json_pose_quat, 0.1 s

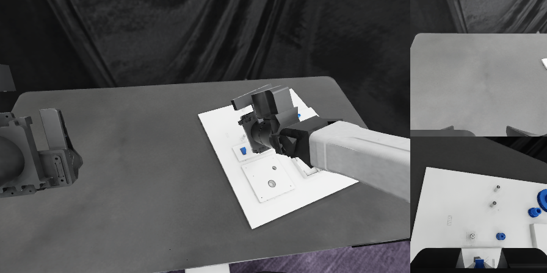R 422 -172 55, 65 -4 -76, 20 -96 22, 9. L 330 246 232, 73 -1 -68, -3 -100 -1, 74. Camera 157 40 536, 53 -13 -84, -17 -98 4
{"right": {"position": [0.422, -0.172, 0.055], "rotation": [0.068, 0.929, 0.134, 0.338], "gripper": 0.009}, "left": {"position": [0.330, 0.246, 0.232], "rotation": [0.001, 0.917, -0.014, 0.400], "gripper": 0.074}}

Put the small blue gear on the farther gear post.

{"right": {"position": [0.420, -0.174, 0.045], "rotation": [0.073, 0.932, 0.137, 0.327], "gripper": 0.000}, "left": {"rotation": [0.001, 0.917, -0.014, 0.399]}}
